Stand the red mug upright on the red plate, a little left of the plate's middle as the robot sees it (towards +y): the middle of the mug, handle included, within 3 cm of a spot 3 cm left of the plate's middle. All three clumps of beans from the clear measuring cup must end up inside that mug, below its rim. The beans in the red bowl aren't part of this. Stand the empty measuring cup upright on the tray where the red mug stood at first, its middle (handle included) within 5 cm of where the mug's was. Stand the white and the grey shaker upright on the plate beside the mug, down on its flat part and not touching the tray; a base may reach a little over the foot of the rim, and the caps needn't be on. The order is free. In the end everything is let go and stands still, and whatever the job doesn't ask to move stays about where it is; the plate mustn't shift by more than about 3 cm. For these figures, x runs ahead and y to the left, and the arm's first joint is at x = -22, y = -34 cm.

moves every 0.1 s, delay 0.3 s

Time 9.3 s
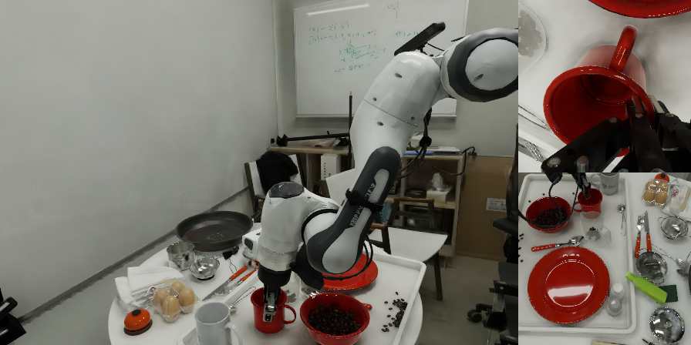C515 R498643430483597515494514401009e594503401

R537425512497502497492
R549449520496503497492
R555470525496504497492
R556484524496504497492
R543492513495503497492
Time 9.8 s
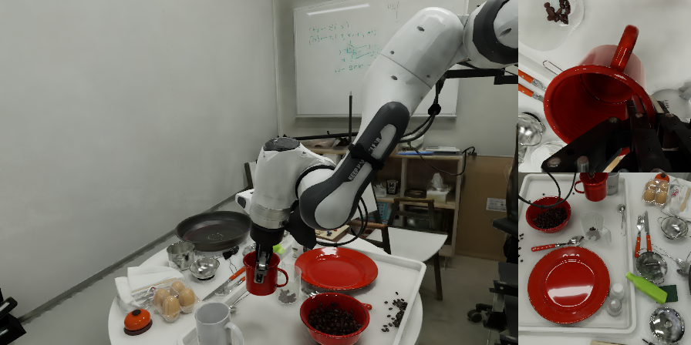C515 R496617435481596519491517402009e601491400

R539494513496503499492
R537493515496503500492
R541493520496503500492
R535492515496502500492
R536495517497502500492
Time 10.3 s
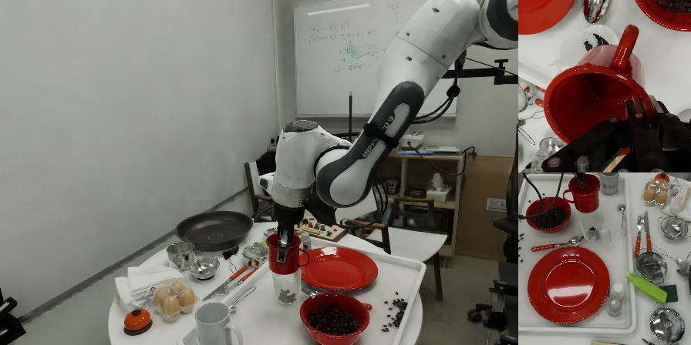C515 R510613446485597519485517403009e609483403

R537498518497503501492
R540502520497504501492
R534500514497502501492
R534504515497502500492
R533507515497503500492
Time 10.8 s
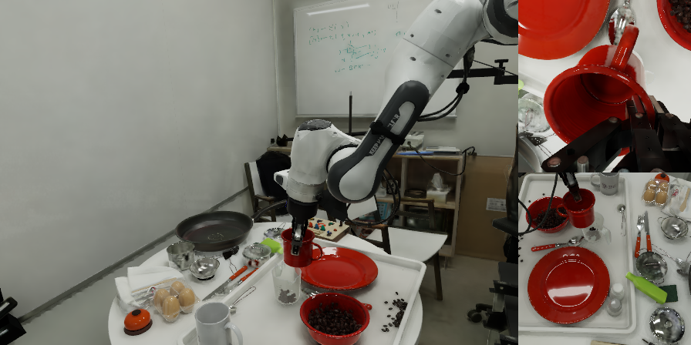C515 R519614455486597519481517403009e612482406

R535512518497503501492
R528510513497502501492
R528514515497502501492
R528518517497503501492
R530521520497503501492
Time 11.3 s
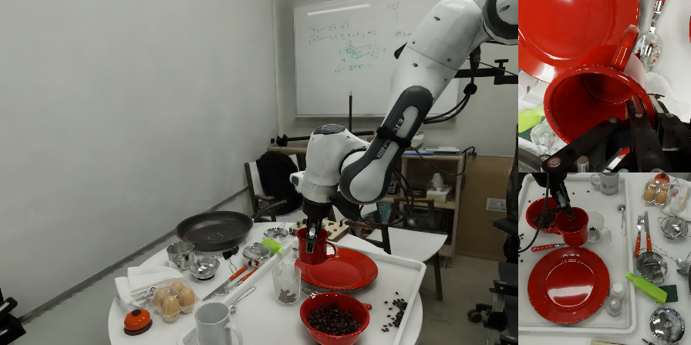C515 R531619466488597520475517405009e615482410

R525517515497502501492
R523522513497502501492
R519524511498502501492
R517526510
R512519506
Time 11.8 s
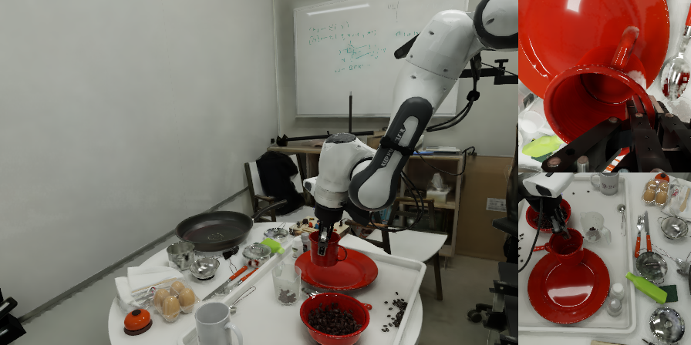C515 R540626473489597520471516406009e615485414

R507518503
R502516501
R500514501
R499513502
R499512502
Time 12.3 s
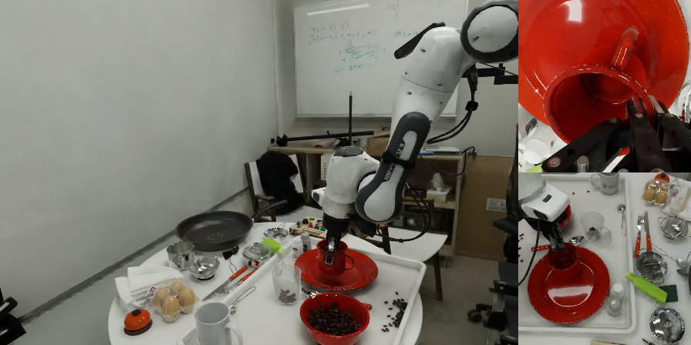C515 R546635477489597520469516406009e613490418

R499510503
R499506502
R499505502
R499505501
R500506501
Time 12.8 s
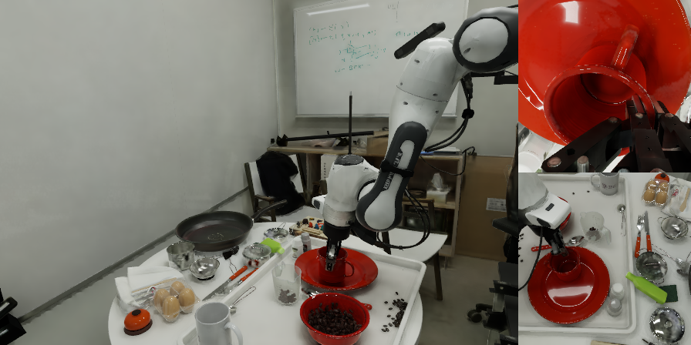C515 R546641477489598519469515406009e611493420

R500505501
R500502501
hold
hold
hold
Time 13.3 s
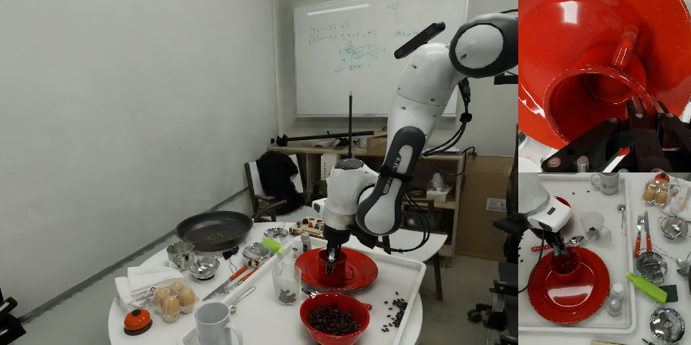C515 R546643477489597519469515406009e610495421

R500500501499500501529
R500500500499500501529
R500500500499500500529
R500501499499500500519
R500501499499500500506
hold
